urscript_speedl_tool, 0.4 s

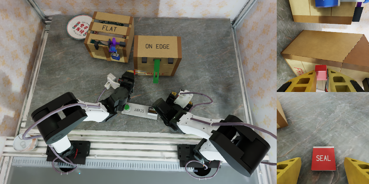R 207 813 239, 43 55 72, 85 2 -52, 64. L -40 744 342, 29 21 93, 2 -98 22, 15. Camera 844, -1 95 32, 100 1 0

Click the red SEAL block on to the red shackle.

speedl(in_tool([-0.001, 0.003, 0.006, -0.04, 0.01, -0.02]), a=5) # right
rq_move(80) # right
speedl(in_tool([0.000, 0.000, 0.000, 0.00, 0.00, 0.00]), a=5) # left
rq_move(255) # left
